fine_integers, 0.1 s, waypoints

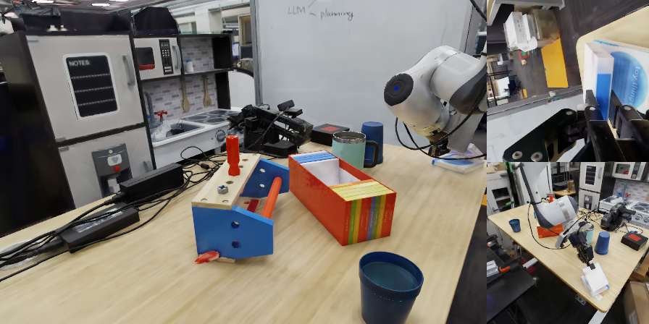R 381 -431 76, -29 -79 -53, 18 50 -85, 15. Camera 302 567 360, 61 -70 -36, -76 -64 -5
38093,-43145,7645,-4590,-25672,14198,1531

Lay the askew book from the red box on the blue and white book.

38351,-43694,7278,-4437,-25487,14436,0
